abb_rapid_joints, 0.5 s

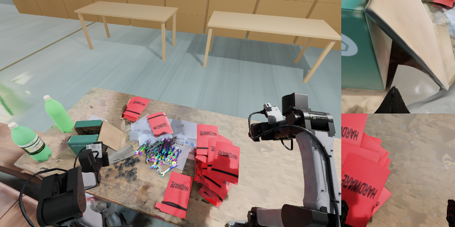R joints -13 76 99 -84 -7 -12, 274 -347 323, 50 2 -87, 1 -100 -1, 94. L joints 18 89 23 36 10 7, 371 394 71, 86 8 -50, 9 -100 0, 0. Camera -123 46 867, 70 -3 -71, -5 -100 0
T_ROB_R: MoveAbsJ [-12.7,76.0,99.0,-84.0,-7.2,-11.7], vmax, fine, tool0;
T_ROB_R: g_MoveTo 94.0;
T_ROB_L: MoveAbsJ [17.9,89.4,23.3,36.1,10.4,6.6], vmax, fine, tool0;
T_ROB_L: g_MoveTo 0.0;

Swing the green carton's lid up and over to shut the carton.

T_ROB_L: MoveAbsJ [17.8,92.8,21.9,39.1,13.2,8.7], vmax, fine, tool0;
